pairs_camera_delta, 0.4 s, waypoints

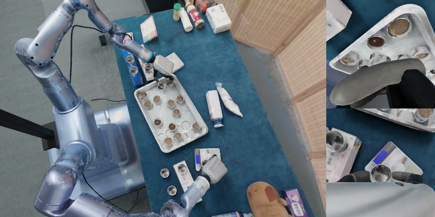R 201 261 951, -23 6 97, 71 -67 21, 39, tips -11 98 114, -26 133 141, -31 77 83, -45 60 77, -63 68 61. L -3 -138 1069, -13 78 61, 97 21 -7, 39, tips 13 93 120, 28 129 139, 32 74 89, 50 64 80, 65 80 68. Camera 1062, 0 -31 -95

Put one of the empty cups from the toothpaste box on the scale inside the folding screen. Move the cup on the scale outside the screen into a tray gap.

R: position x=+20 y=-14 z=+20 rotation rx=+0.3 ry=+0.8 rz=+2.8 grip=-17 index index_x=+0 index_y=+0 index_z=+0 | L: position x=-20 y=+48 z=-15 rotation rx=-0.5 ry=-0.1 rz=+0.1 grip=-17
